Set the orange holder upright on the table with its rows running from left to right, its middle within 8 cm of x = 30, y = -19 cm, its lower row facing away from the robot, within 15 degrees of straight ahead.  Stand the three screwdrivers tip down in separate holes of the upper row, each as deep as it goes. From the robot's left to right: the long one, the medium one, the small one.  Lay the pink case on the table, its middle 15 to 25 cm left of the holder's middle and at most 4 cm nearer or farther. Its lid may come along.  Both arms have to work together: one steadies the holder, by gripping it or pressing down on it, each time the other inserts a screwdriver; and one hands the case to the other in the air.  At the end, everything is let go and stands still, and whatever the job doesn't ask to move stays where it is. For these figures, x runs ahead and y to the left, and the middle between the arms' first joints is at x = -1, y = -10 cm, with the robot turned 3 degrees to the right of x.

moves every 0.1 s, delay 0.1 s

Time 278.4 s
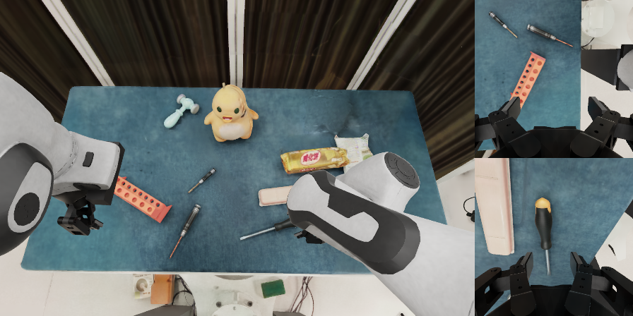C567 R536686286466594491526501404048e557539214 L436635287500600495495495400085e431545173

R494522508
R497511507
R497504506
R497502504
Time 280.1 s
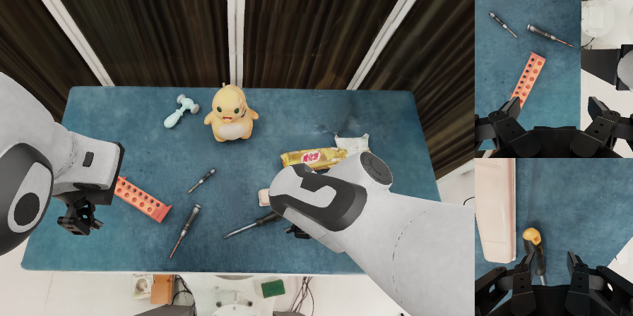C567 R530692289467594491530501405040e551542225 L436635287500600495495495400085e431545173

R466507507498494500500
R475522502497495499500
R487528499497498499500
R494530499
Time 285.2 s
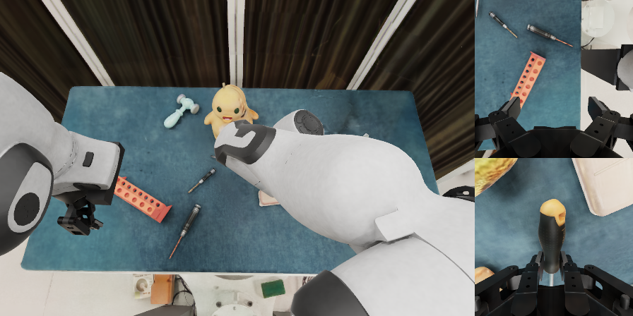C567 R508699330469594511466499406020e536556248 L436635287500600495495495400085e431545173

R497501505
R496502505
R496503504
R496505504
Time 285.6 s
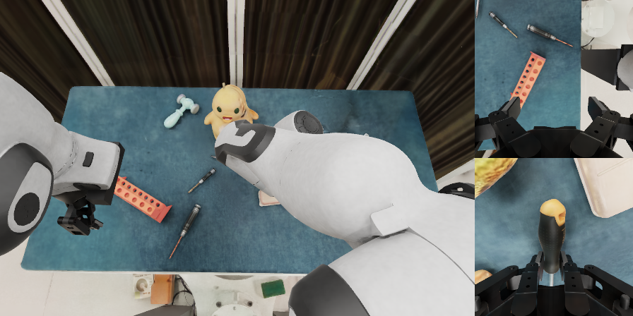C567 R508700330468594511466499406020e536557249 L436635287500600495495495400085e431545173

R497506504
R497504504
R497502505
R497500505
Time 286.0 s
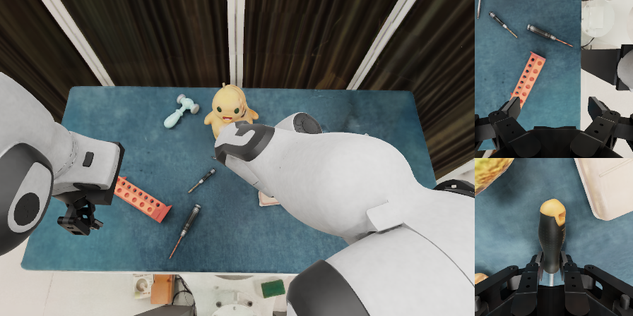C567 R508702330468594511466499406020e536558250 L436635287500600495495495400085e431545173

R496500505
R496500505
R497500504
R498500502
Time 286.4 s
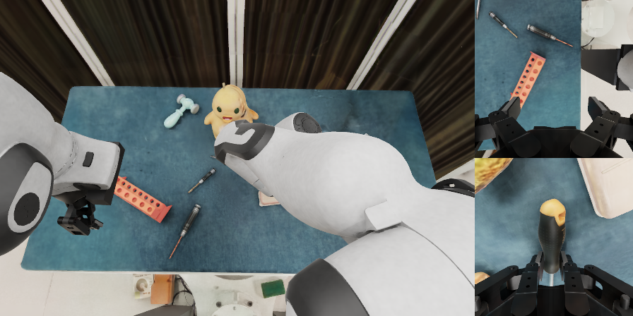C567 R507702331468594511465499406020e536558250 L436635287500600495495495400085e431545173

hold
hold
hold
R500500500500499500540 L500500500500500500467
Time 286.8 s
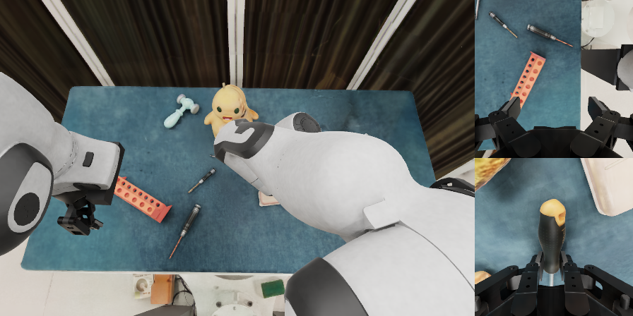C567 R507702331468594512465500406020e535558250 L436635287500600495495495400085e431545173

R500500500500499500540 L500500500500500500467
R500500500500500500540 L500500500500500500471
R500500499500500500538 L500500500500500500481
R500500499500500500530 L500500500500500500490
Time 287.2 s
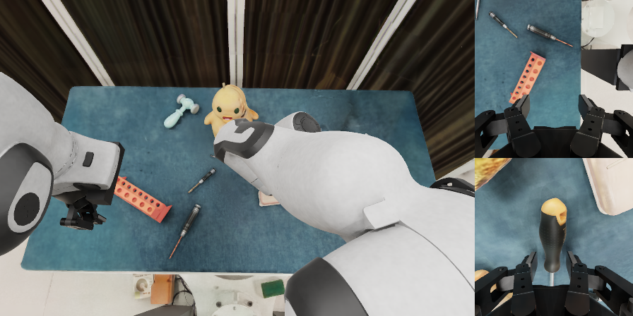C567 R507701332468594512465500406042e535558250 L436635287500600495495495400057e431545173

R500500499500500500522
R501500499500500500513
R501500499
hold
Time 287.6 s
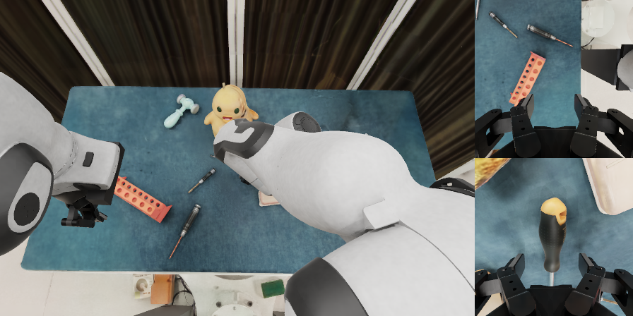C567 R507701332468594512465500406068e536558250 L436635287500600495495495400052e431545173

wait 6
R509486495500496500500 L495515508500503500500
R519470492500492500500 L490529516501507500500
R538459484500481501500 L483549525501516500500
R554450476499472502500 L477566530501524500500
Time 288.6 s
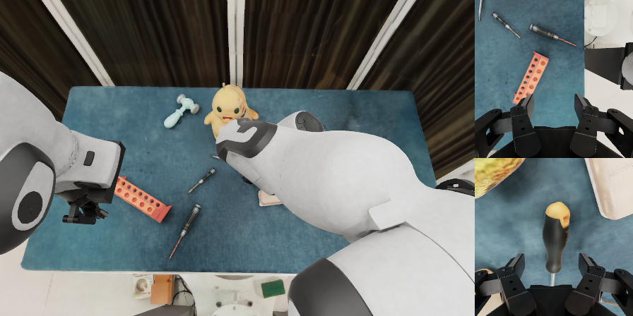C567 R509700332468594512470501405068e537557249 L435637289500600497491497400052e430544176

R569454469498467503500 L474575532501529500500
R577462463498465503500 L475578533500532500500
R579476460498473502500 L479572529500528500500
R576488459498481501500 L482566527500524500500
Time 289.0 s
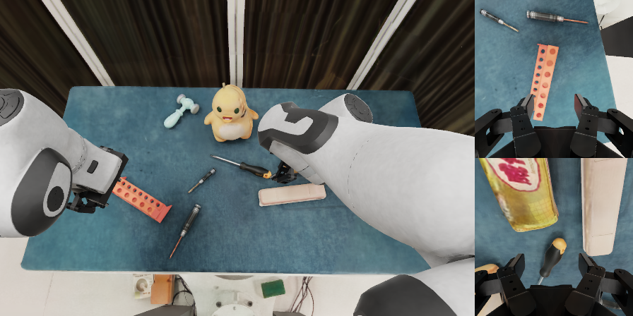C567 R529689327464593502499502400068e547550243 L428656299501600500466500406052e429539192

R566498461498489501500 L487555521499517501500
R557504463497493500500 L490546517499511501500
R542508469497495500500 L494530513499507501500
R532510474497497500500 L496517510500504501500
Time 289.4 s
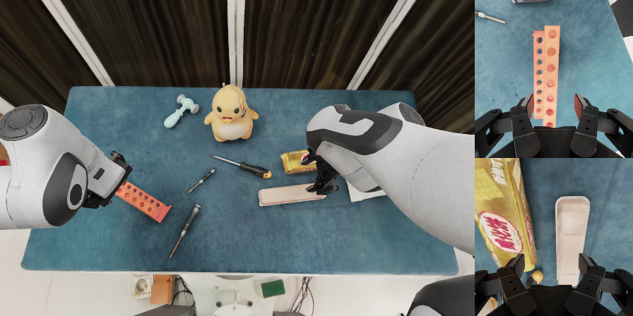C567 R550690318463593499510502400068e555548239 L424672304500600500451500413052e429538210

R517506481497497500500 L498507507500503500500
R508502487497498500500 L499503505
R502500492498498500500 L499501503
R500499494 L499502502
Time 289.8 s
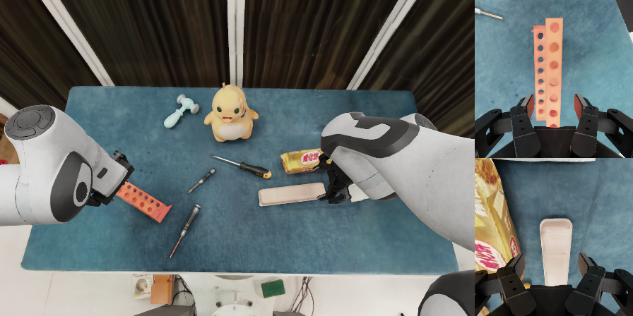C567 R556692314463593498511502401068e557548239 L424674305500600500450500414052e429538214

R500499494 L500503501
R500499494 L500503501
R500498494 L500503501
R500498495 L500502501
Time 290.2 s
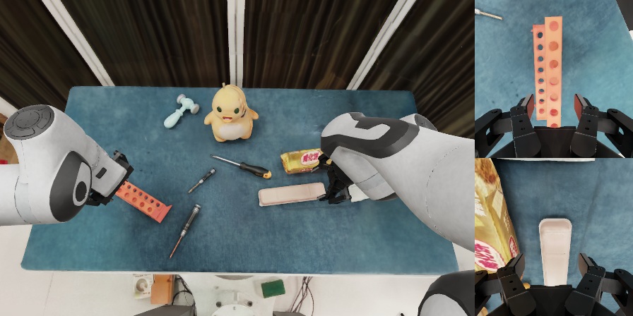C567 R556692314463593497512502401068e557548239 L423674306500600500449500414052e429538215

R500498496
R500498498
R500498499
R500497500
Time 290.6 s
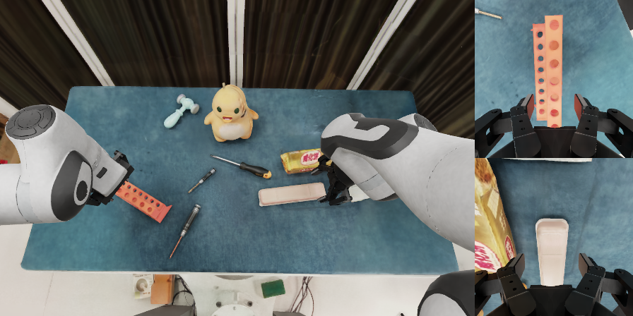C567 R556693313463593495513500401068e556548239 L423675306500600500448500414052e429538215

R500497500
R499497500
R499498500
hold
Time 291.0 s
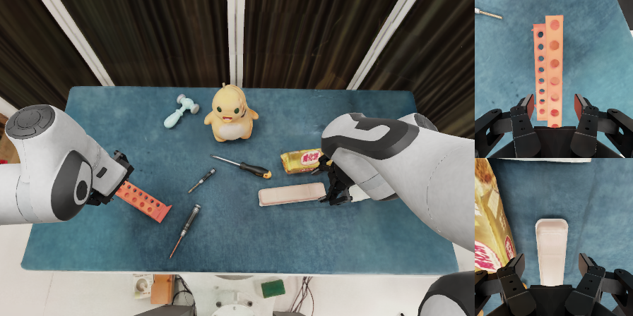C567 R556692313463593495513500401068e556548239 L423675306500600500449500414052e429538215

hold
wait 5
R498507501 L500506499
R495514501 L500513499
R493520501 L500519499
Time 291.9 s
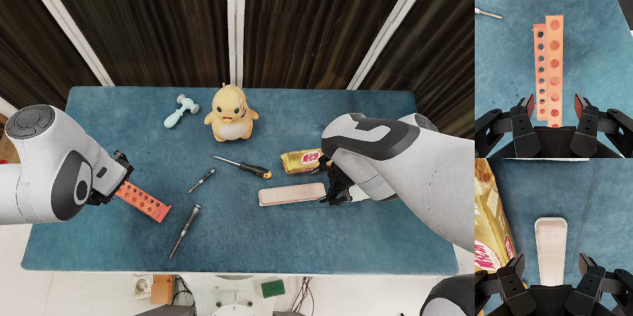C567 R556692312463593495512500401068e556547239 L423675306500600500449500414052e429538216

R492525503 L500524498
R493526505 L501524497
R495526506 L501521497
R497520507 L500514497
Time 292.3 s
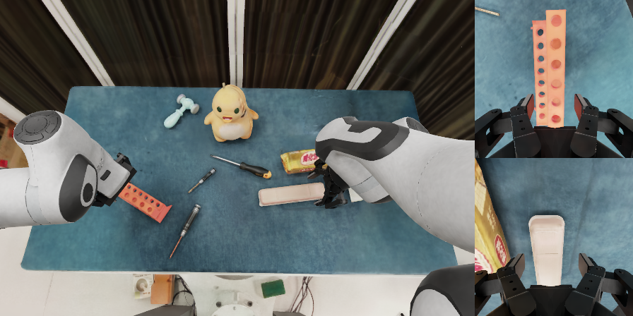C567 R553696311463593494512498401068e556548241 L423680306500600500449500414052e429539220

R499515509 L500509497
R500511510 L500504498
R500509511 L500502498
R500509511503500501460 L500502498500500500460
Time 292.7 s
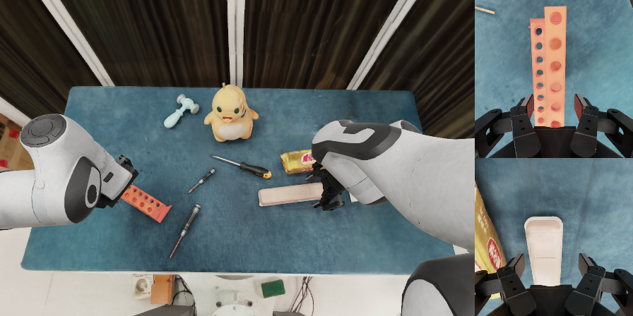C567 R553698310463593493512497401068e555550243 L423682306500600500449500414052e430539223

R500509511503500501460 L500502498500500500460
R501509509502500501460 L500502498500500500460
R501508506501500500460 L500502498500500500462
R502505504500500500460 L501502498500500500471
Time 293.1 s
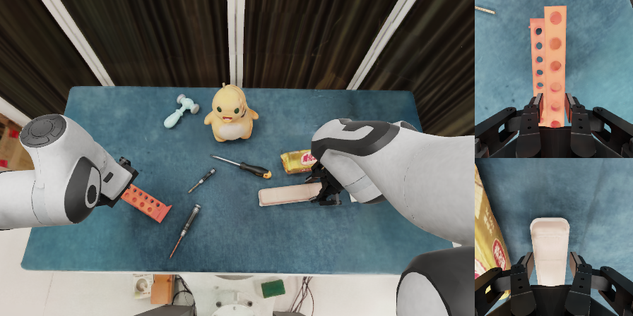C567 R553699312463593495512500401044e555550244 L423682306500600500449500414025e430539223

R501504502500500500460 L501502498500500500479
R501504500500500500460 L501502498500500500479
R501504500500500500460 L501502498500500500479
R501504499 L501501498
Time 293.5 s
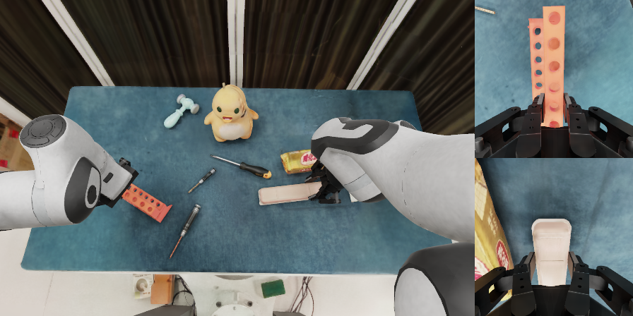C567 R553699313462593496512500401041e555550244 L423682306500600500448500414021e430539222

R501504499 L501501498
R501504499 L501501498
R501504499 L501501498
R501504499 L501501498
R501504499 L501501498
R501504499 L501501498
R501504499 L501501498
R501504499 L501502498
R501504499 L501501498
R501504499 L501501498
R501504499 L501501498
R505490495 L508488497
R508477490 L515475495500498500490
R513465483 L528469492500497500490
R517455475 L539465489499494500490
R518447467498502501490 L546465486499493501490
R512454468498502501490 L536472486499494501490
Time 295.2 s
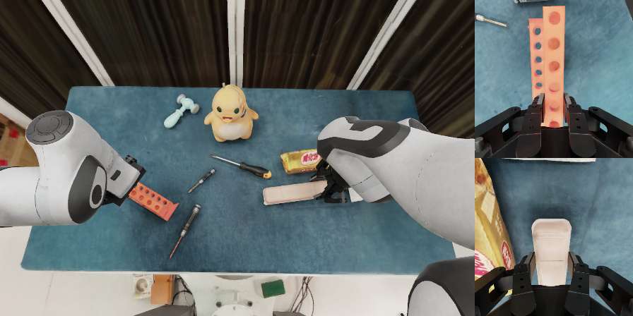C567 R556695312464593496513501401041e556548240 L430678306501600500450501413021e430539218

R511454465498504501490 L536477484499493501490
R511456461498504501490 L536482483499492501490
R513455458497505501490 L542483482499490501490
R511461462497505502490 L535485485499492501490
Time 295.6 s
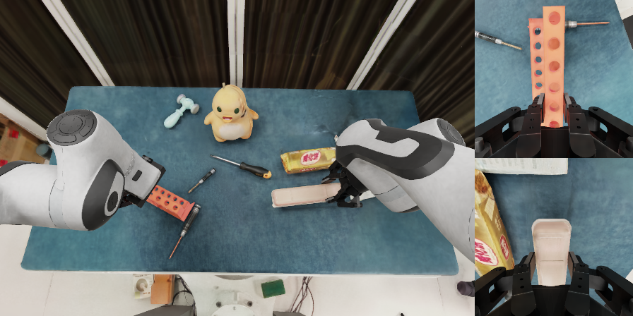C567 R561685307464593498511502401041e559543229 L442673303501600501454501411021e431538212

R512460461498505502490 L537486485499491501490
R512460459498506501490 L538487485498490501490
R514458456498506501490 L542488484498489501490
R509464461498505501490 L535488486498491501490
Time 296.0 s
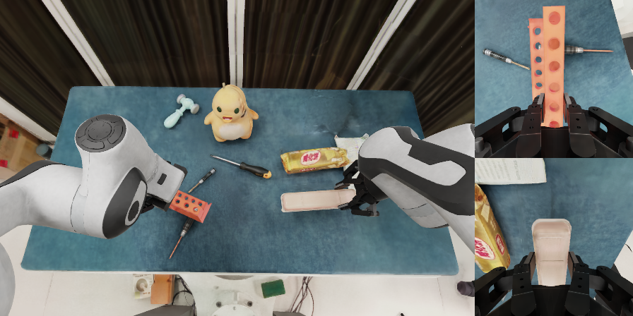C567 R566676300463593499506502400041e562540216 L454672301501600501461502408021e432538210

R508466462498505501490 L536489486499490502490
R508468462498504501490 L538489487499489502490
R509468461497504501490 L542490487499488502490
R507474466498503501490 L535490489499491501490
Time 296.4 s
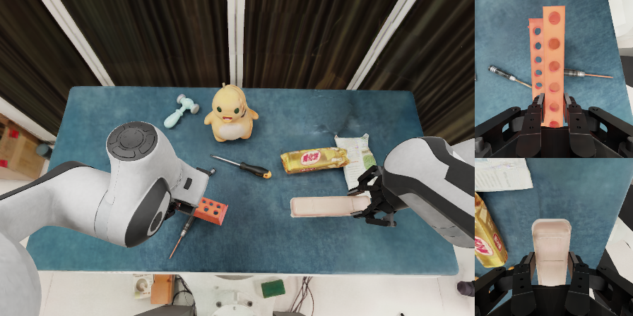C567 R570668294463593501503502400041e563538203 L465672297501600501468501405021e434538209

R506477468498503501490 L537491491499490501490
R504480470498502500490 L539492492499489501490
R504482470497502500490 L544493492499488502490
R502485473497502500490 L538495494498491502490
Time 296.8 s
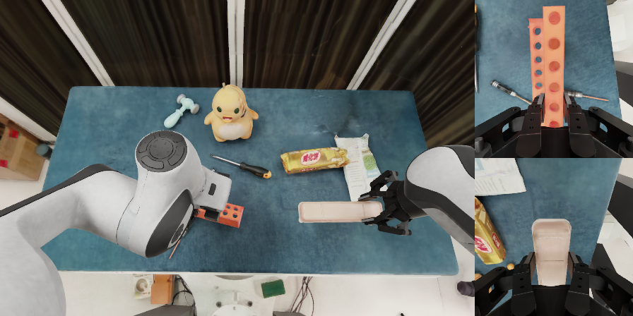C567 R574662289462593502501502400041e563538195 L476672293502600501476502403021e436538208

R499488477497501500490 L540497494498491502490
R498492480 L542499494498490501490
R497494482 L547501493498489501490
R497496483497501500490 L540500495498491501490
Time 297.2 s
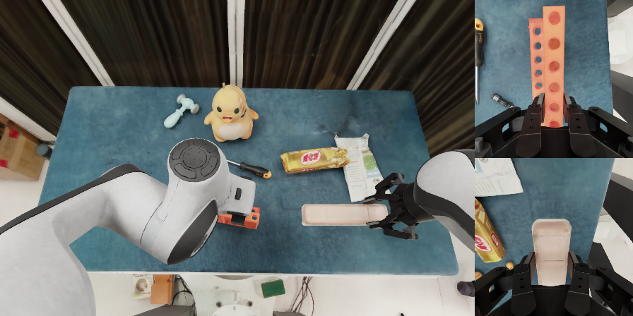C567 R574660287462593502501502400041e563539190 L489672290501600501484502401021e439538210

R497496483497501500490 L542501495498491501490
R497495486 L544502496498491501490
R497495491 L548503495499491501490
R497496496 L541503497499492502490
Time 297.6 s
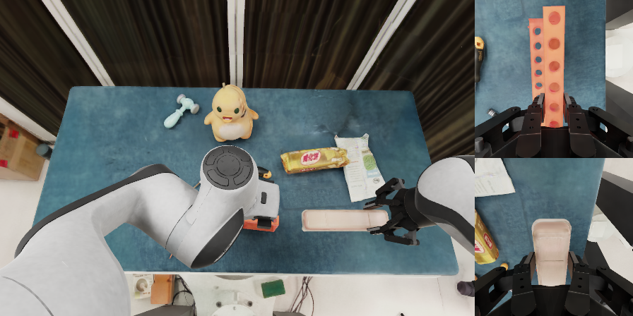C567 R574660283462593499500499400041e563539188 L499673287502600500490501400021e442539214

R498498499 L542504497500493502490
L543506498500494502490
L544506499500494502490
R500502502 L536504501500495501490
